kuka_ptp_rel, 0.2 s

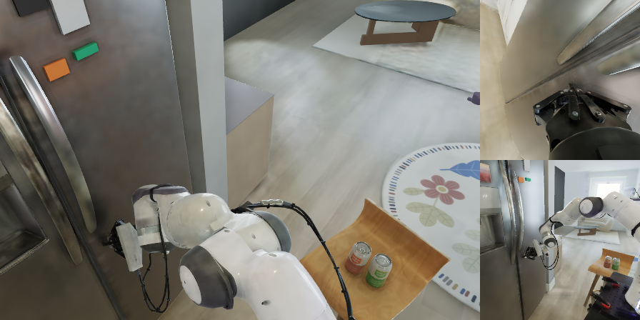R joints -5 57 7 -82 105 146 -14, 823 91 803, 67 59 -45, 66 -19 73, 0. Camera 25 220 1781, 56 -49 -67, -65 -76 0

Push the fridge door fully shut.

PTP_REL {A1 -0.08, A2 -0.03, A3 0.09, A4 -0.05, A5 -0.09, A6 0.04, A7 -0.01}
